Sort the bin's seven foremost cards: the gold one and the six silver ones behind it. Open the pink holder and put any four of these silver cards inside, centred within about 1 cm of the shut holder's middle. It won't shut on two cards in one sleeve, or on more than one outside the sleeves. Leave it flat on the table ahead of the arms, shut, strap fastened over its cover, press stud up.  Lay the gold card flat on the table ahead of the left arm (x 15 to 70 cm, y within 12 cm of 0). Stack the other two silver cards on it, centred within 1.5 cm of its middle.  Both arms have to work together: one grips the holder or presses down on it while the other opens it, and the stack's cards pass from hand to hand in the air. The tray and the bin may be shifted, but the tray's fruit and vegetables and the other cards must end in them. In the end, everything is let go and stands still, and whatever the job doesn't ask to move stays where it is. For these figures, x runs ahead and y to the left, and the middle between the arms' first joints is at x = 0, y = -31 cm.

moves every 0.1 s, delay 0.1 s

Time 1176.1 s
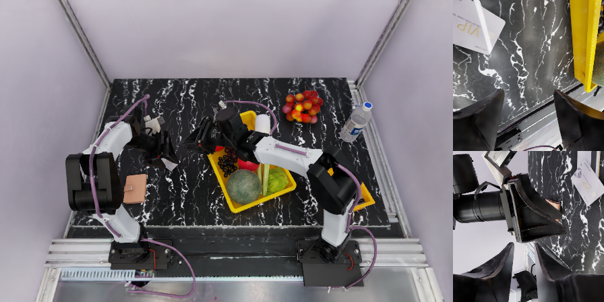C560 R465690370416540536543590501023 L449718366552584514585447502061

R528539498492503486500 L489509512497476515507
R522540499492502486500 L489509512496474516500
R519541500492502487500 L490509512496473517500
R518541501492502487500 L490509513496472518500
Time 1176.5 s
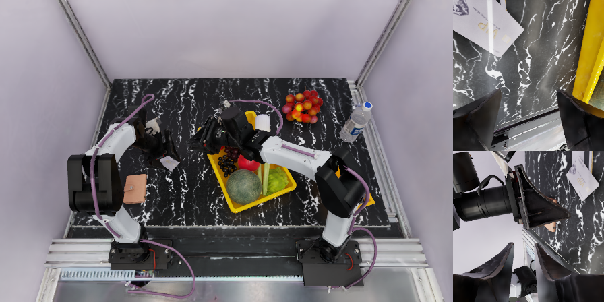C560 R468689369417542536545589500023 L448721368539590518588458521067

R517539502493503488500 L490511513496472518500
R517539503493503488500 L488512513496472518500
R515536502494503489500 L488513513495473517500
R512531501495502491500 L488515513495473517500
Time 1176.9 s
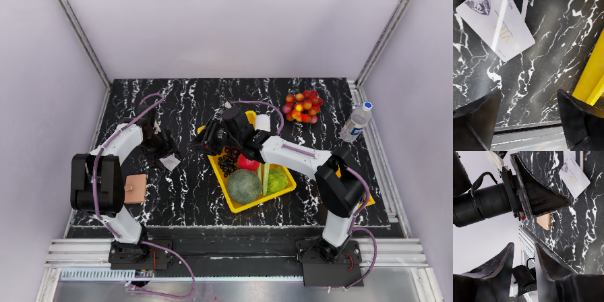C560 R471692369418546535548588497023 L449723371522595520586471543067

R507523500496502493500 L488515513495475516500
R503516500497501495500 L489511515496476516500
R500510502498501497500 L488506516498479515500
R499507502 L488505515498480514500
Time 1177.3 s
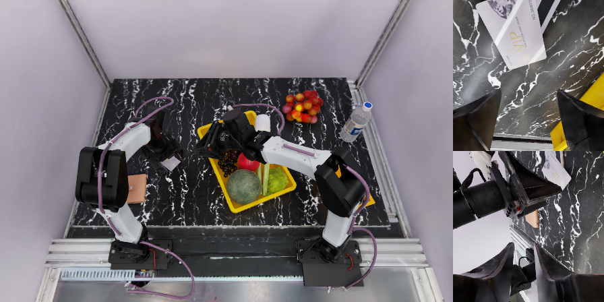C560 R473697368422552534554584494023 L448728372507598517578484561067

R498503502 L488505510497483513500
R498497502 L488506508496484513500
R498494502 L489505506496487512500
R498494501 L489503506497488511500
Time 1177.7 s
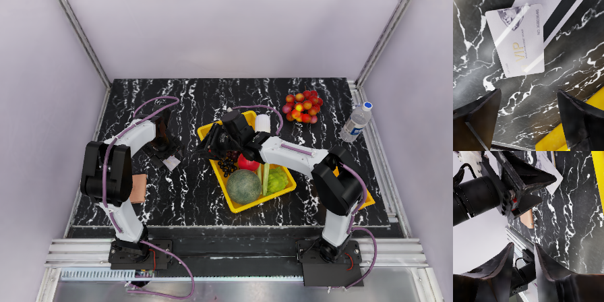C560 R474700368423555533556583492023 L448730375498599515569491572067

R498494501 L489501504498492509500
R498494501 L489500503499494508500
R498494501 L490499503499497507500
R498494502 L490499503499498507500
